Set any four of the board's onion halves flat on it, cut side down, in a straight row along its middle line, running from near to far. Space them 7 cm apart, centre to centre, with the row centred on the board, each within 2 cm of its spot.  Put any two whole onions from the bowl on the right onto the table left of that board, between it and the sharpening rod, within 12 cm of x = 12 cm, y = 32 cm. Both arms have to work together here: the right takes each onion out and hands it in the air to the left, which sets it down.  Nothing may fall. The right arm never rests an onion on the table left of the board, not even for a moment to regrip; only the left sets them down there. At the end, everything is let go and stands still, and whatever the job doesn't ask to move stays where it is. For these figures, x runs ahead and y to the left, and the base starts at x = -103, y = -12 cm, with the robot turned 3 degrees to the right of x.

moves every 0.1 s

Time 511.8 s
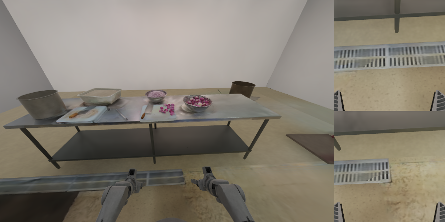C530 R563710352497584554600505498119e552608230 L439715349496588547600504501119e437608229 E500530

R497496505501499500500e501500502 E497502
R489485521504496501500e504501507
R476467543508491502500e509503516
R464448562512487502500e513503525
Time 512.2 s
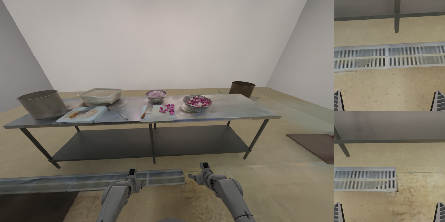C530 R556702363490580559600507507119e555609235 L439715349496588547600504501119e437608229 E500530

R453431574515483502500e518503532
R443416577517480501500e522501540
R437404573518476500500e526498546
R433398563518473499500e530494551
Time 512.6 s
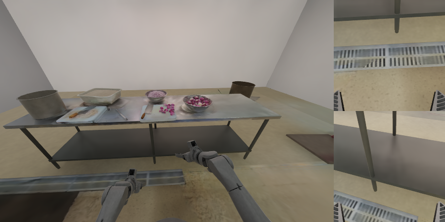C530 R533674388471567569594505534119e562609247 L439715349496588547600504501119e437608229 E500530

R433398548517472496500e534489555
R437404531516470493500e537482557
R446414515515470490500e540475557
R459428501513471487500e542468555
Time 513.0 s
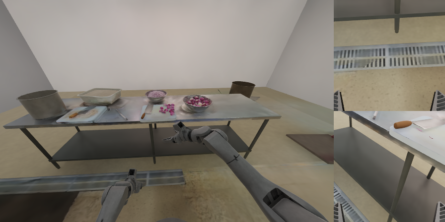C530 R500634399444556561566485574119e578601271 L439715349496588547600504501119e437608229 E500530

R474443491510472484500e543461553
R494457485507474481500e544453549
R515470482504478480500e545448542
R535480481501482479500e544444533
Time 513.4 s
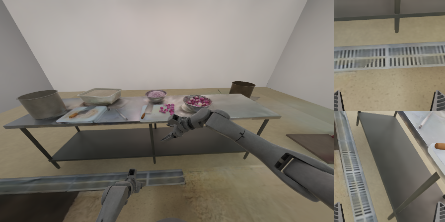C530 R496622388441569542528469591119e595583288 L439715349496588547600504501119e437608229 E500530

R551487482499486478500e543442524
R564488482497491479500e541442515
R572487482495495481500e539444506
R575486481494498483500e536447497
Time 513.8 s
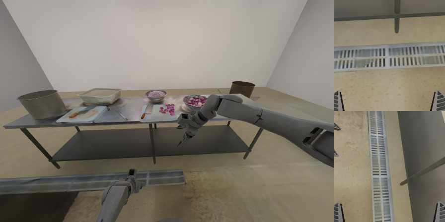C530 R519621377458586528506472596119e611562293 L439715349496588547600504501119e437608229 E500530

R574483479494500486500e532452491
R569481477493502489500e529458486
R561482476493503491500e524464484
R551482477493503493500e519470483
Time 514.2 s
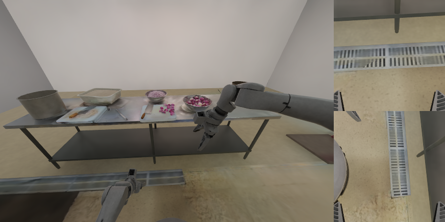C530 R545617366473595517505483598119e621546288 L439715349496588547600504501119e437608229 E500530

R541484478494504496500e515477484
R530486482496503498500e512483485
R521490485497502498500e508488489
R511493491e504493494
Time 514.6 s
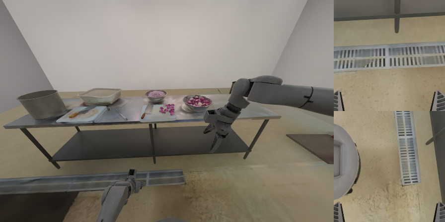C530 R557613359477596513508489599119e626540282 L439715349496588547600504501119e437608229 E500530

R504496496e501497498
R501500498
R500501498
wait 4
L507497509502502499500e497500504
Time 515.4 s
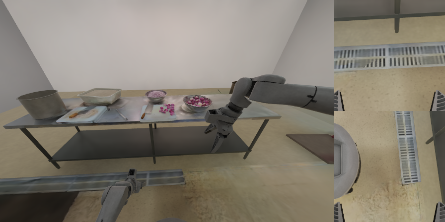C530 R557612359477597513508489599119e626539282 L440715350496588547600504501119e436608231 E500530

L526486533506508495500e490500516
L550470563511515491500e481498532
L566451583516522488500e472494548
L573436586518528487500e464487558
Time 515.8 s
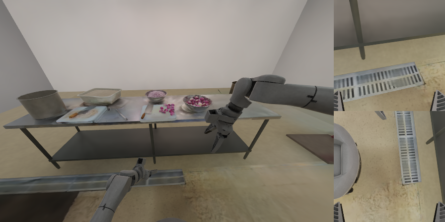C530 R557613358477597512508489599119e626539282 L466702374524578558596489475119e428605244 E500530

L569426578518531488500e458477566
L554420564517532490500e455466569
L528419550516531493500e455455566
L500420538514529495500e456445560
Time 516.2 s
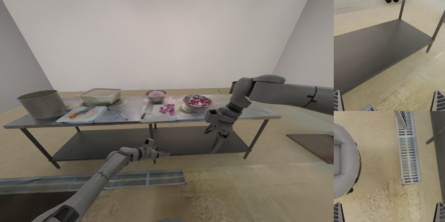C530 R557613358477597512508489599119e626540282 L492672394562559551571484432119e412592268 E500530

L473421529512525498500e458438551
L450421525511520500500e462435539
L435423520510516501500e467436528
L429427516509511502500e472441517
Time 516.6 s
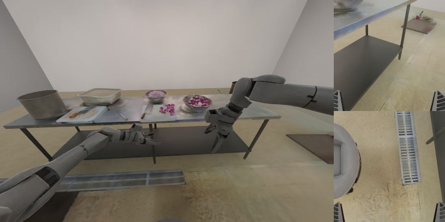C530 R557613358477597512508489599119e626539282 L480646398577552537549490413119e399571283 E500530

L433435512509507502500e477450508
L446448508507504502500e483462503
L464466506505502502500e490476501
L484484504e496490500
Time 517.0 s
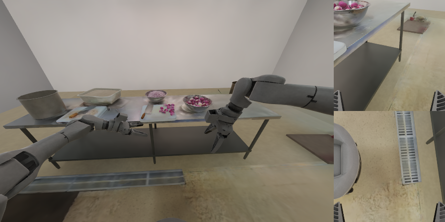C530 R557613358477597512508489599119e626539282 L459626400578551536542499409119e392555285 E500530

L495495502
L499498501
L499498501
L499498501
L499498501
hold
B505499502
B510498503
B515497505
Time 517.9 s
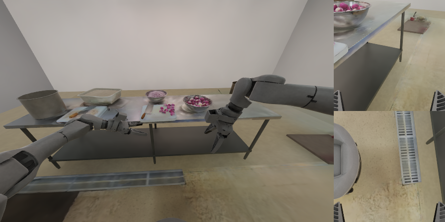C530 R557613359477597512508489599119e626539282 L458625401578551536542500409119e392555285 E500530

B519496506
B521496506
B522495506
B522495506
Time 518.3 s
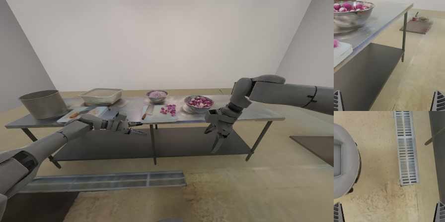C531 R557615358477597513508489599119e626542281 L458628401579551536541500409119e391557285 E500530

B522495506
B522495506
B522495507
B522495507
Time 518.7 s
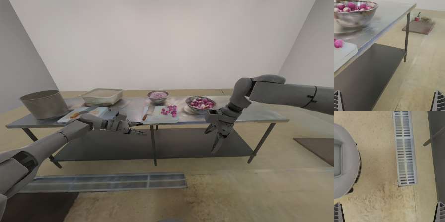C531 R562613357477597513509489599119e630540279 L464626401579551535540500409119e395556286 E500530

B522494506
B522494506
B522494506
B522495506
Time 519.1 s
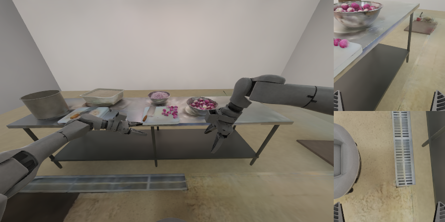C531 R553613362477597513508489599119e622540285 L455626405579551536541500409119e387556290 E500530

B522495507
B523495507
B523495506
B523495506
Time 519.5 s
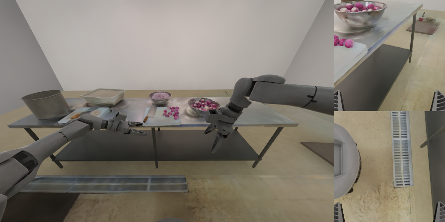C531 R557617357477597513511489599119e624544279 L460629403579551534539500408119e389559288 E500530

B522494506
B522494506
B522494507
B522495507
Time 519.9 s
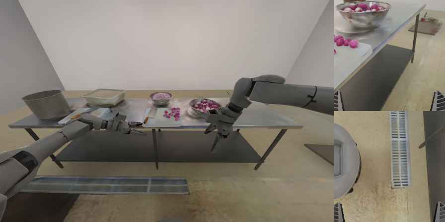C531 R557613361477597512507489599119e626540284 L457626402578551537542500409119e391556286 E500530

B522495506
B522495506
B522495506
B522495506
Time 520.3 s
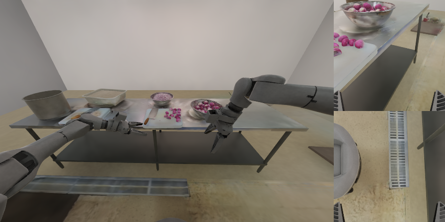C530 R556612358477597512508489599119e625539282 L457625401578551536542500409119e390555285 E500530

B522494507
B522494507
B522494507
B522495506
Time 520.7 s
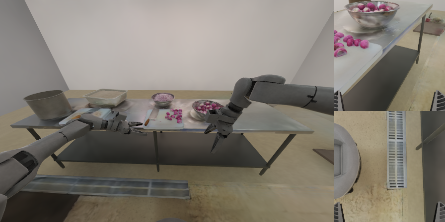C530 R556616364477597512507489599119e626543288 L457629406578551537542500409119e391559289 E500530

B522495506
B522495506
B522495506
B522494506
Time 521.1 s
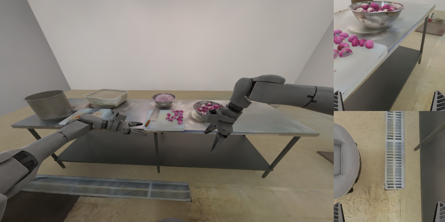C531 R553615359477597512506489599119e623542283 L453628399578551538544500410119e388558282 E500530

B522494506
B522494507
B522494507
B522495507
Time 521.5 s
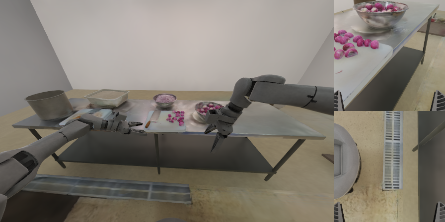C531 R558617359477597512507489599119e628544282 L459630400578551537542500409119e393560284 E500530

B522495506
B522495506
B522495506
B522494506
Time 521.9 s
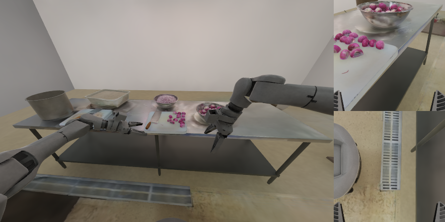C530 R558613361477597513508489599119e626540284 L459626404579551536541500409119e391555288 E500530

B522494507
B522494507
B522494507
B522495506
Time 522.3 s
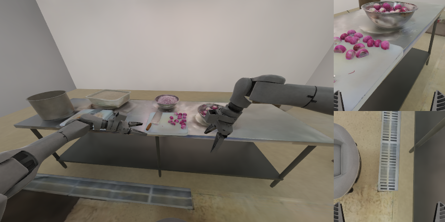C530 R556615361477597512508489599119e625542284 L457627403578551536542500409119e391557287 E500530

B522495506
B522495506
B522494506
B522494506
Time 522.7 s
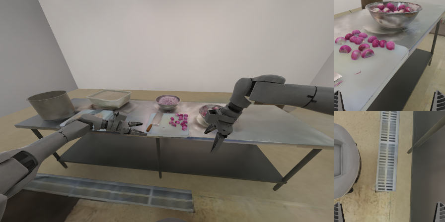C530 R555613355477597512508489599119e624540278 L456625397578551536542500409119e389555281 E500530

B522494506
B522494506
B522495507
B522495507
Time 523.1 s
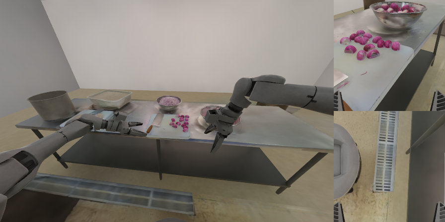C530 R559614358477597512508489599119e628541281 L460627400578551536542500409119e393556284 E500530

B522495507
B522495506
B522495506
B522495506
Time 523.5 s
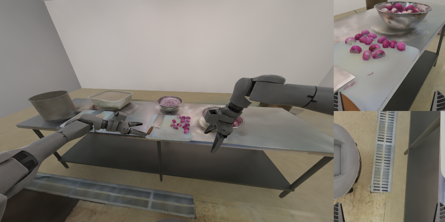C530 R556620358477597512508489599119e624546281 L457632400578551536542500409119e390562284 E500530

B522495506
B522495507
B522495507
B522495506
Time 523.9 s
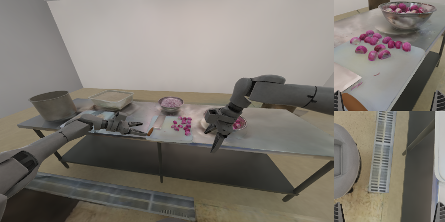C531 R556610359477597512508489599119e625537283 L457623402578551536542500409119e390553286 E500530

B522495506
B522495506
B522495506
B522495507
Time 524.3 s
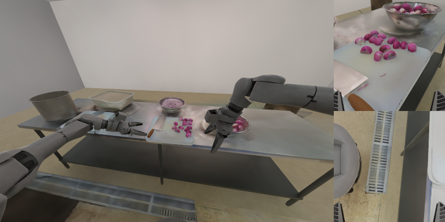C530 R559612357477597512508489599119e628539280 L460624400579551536541500409119e393554284 E500530

B522495507
B522495506
B522496506
B522496506
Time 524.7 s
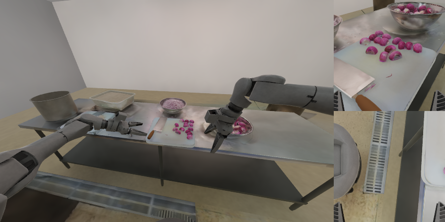C530 R558614359477597512508489599119e628541282 L459626401578551536542500409119e393556285 E500530

B522496506
B523496507
B523496507
B523497506
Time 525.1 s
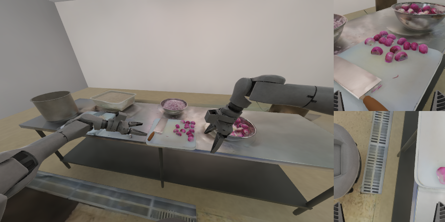C530 R558611361477597512508489599119e627538284 L459624403578551536542500409119e392554287 E500530

B523497506
B522497506
B522497507
B522498507
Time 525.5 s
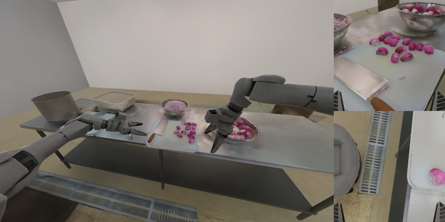C531 R552615359477597512508489599119e622542283 L453627402578551536542500409119e387557286 E500530

B522498506
B523498506
B523498506
B523498506
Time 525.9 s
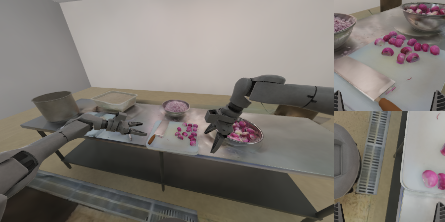C530 R557609358477597512508489599119e625536281 L458622401578551536542500409119e390552285 E500530

B523497507
B523497507
B523497507
B523498506
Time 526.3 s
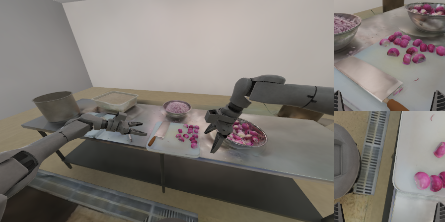C530 R559616360477597512508489599119e628543284 L460628403578551536542500409119e393558287 E500530

B523498506
B522498506
B522498506
B522498506
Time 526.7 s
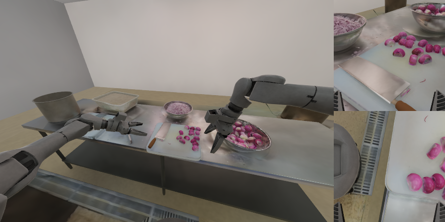C530 R558613361477597512507489599119e628540286 L458625403578551537543500410119e393555286 E500530

B522498507
B523497507
B523497507
B523497506
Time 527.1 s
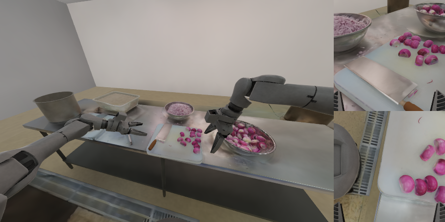C530 R558615362477597512507489599119e627542286 L459628404578551536542500409119e392558288 E500530

B523497506
B523498506
B523498506
B523498507
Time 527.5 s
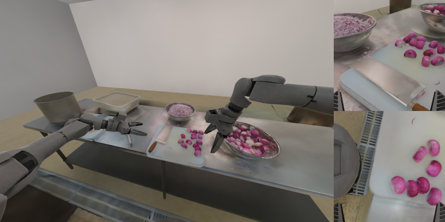C530 R557614359477597513508489599119e625541282 L458626403579551536541500409119e390556287 E500530

B523498507
B523497507
B522497506
B522497506
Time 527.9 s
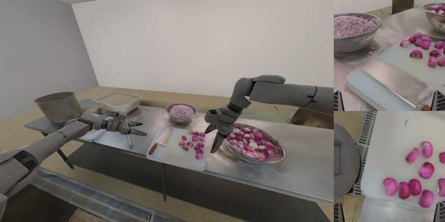C530 R558616359477597513510489599119e625542280 L460628403579551534540500408119e390558288 E500530

B522497506
B523498506
B523498506
B523498507
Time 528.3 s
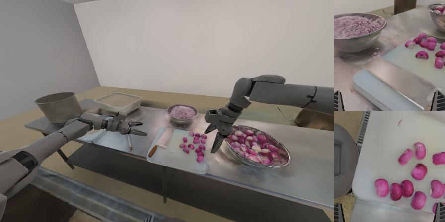C530 R558616359477597512508489599119e627543282 L459629402578551536542500409119e392558286 E500530

B523498507
B523497507
B523497506
B523497506
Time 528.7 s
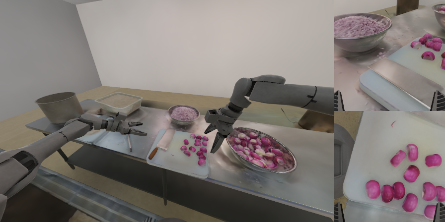C530 R556613359477597512508489599119e625540282 L457625402578551536542500409119e390555286 E500530

B523497506
B523498506
B522498506
B522498506
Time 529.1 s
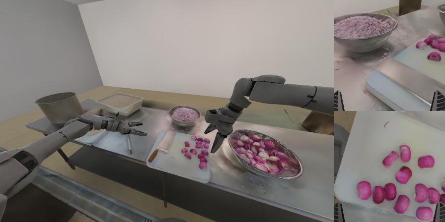C530 R560615361477597512507489599119e630542285 L461627403578551537543500409119e395557286 E500530

B522497507
B523497507
B523497507
B523497506
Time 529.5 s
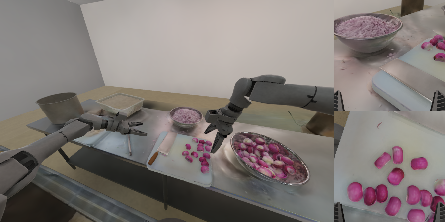C530 R557614361477597512507489599119e626540285 L458626403578551536542500409119e391556287 E500530

B523497506
B523498506
B523498506
B523498506
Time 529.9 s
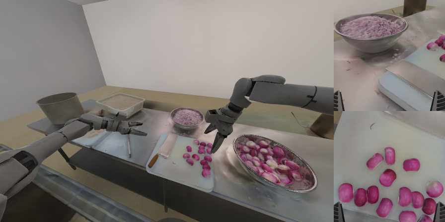C530 R557612360477597512508489599119e627539284 L458625402578551536542500409119e392555286 E500530

B523497506
B523497507
B518498505
B513499503
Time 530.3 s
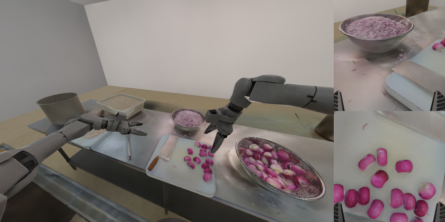C531 R562615358477597512507489599119e631542281 L462627400578551536542500409119e396557283 E500530

B508500501
hold
hold
hold
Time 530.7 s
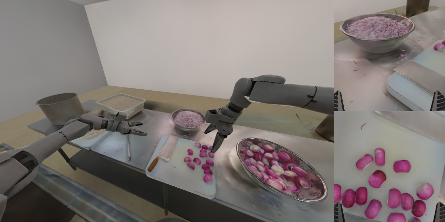C530 R556614360477597512507489599119e625541283 L457626402578551536542500409119e390556286 E500533

E500624
E500624
E499581
E499521
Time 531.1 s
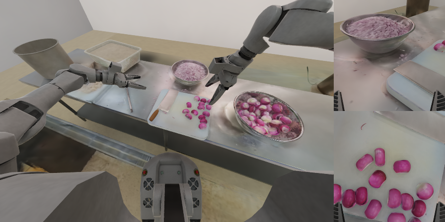C554 R555605358477597512508489599119e624532281 L456618400578551536542500409119e389548284 E500554

hold
hold
R499500500499500500460 L500500500500500500460
R498500500499500500460 L500500500500500500460
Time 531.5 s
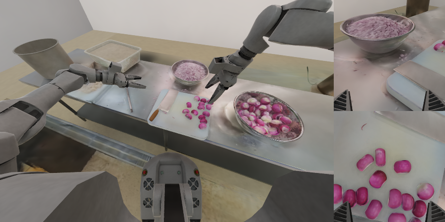C554 R555605358477597512507490599087e624532282 L456618400578551536542500409087e389548284 E500554

R499500500500501500460 L500500500500500500477
R500500500500501500465
R499500499500500500475
R499500499500500500495
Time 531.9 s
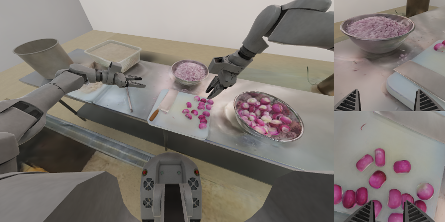C554 R554605358477597512508489599038e624532282 L456618400578551536542500409075e389548284 E500554

hold
hold
R498500500e500500501
R494501500499500501500e499500502
R488503500499500503500e498500504
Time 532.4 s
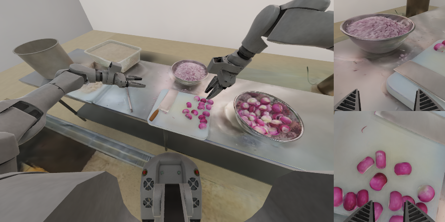C554 R553606358476596512508490599038e623532283 L456618400578551536542500409075e389548284 E500554

R483505501499500504500e497500505
R478506501498500505500e496499507
R473507501498501506500e495499510
R470507501498501506500e494499511
